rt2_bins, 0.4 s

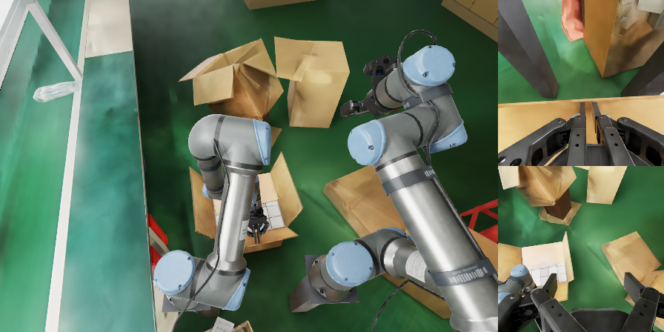R 375 -312 1162, 47 -1 -88, 0 -100 1, 88. L 221 -10 516, -64 -8 -76, -13 99 1, 11. Camera -176 49 1725, 56 -3 -83, -5 -100 0

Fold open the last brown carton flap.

0 128 128 128 128 128 128 0 132 128 125 127 124 128 225
